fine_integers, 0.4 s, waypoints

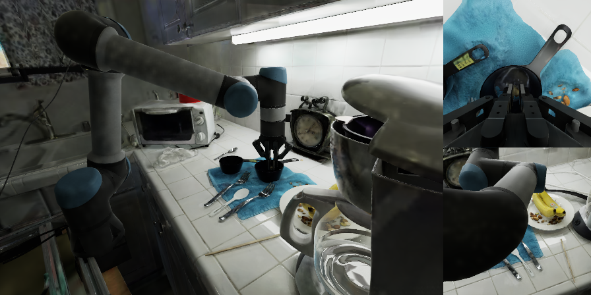R 541 -214 58, 0 0 -100, 53 -85 0, 9. Camera 68 -681 402, 48 79 -39, 83 -55 -8
54121,-21396,5819,-30189,-8661,45,881

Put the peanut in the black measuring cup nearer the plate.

53838,-20733,4819,-30145,-8670,100,984
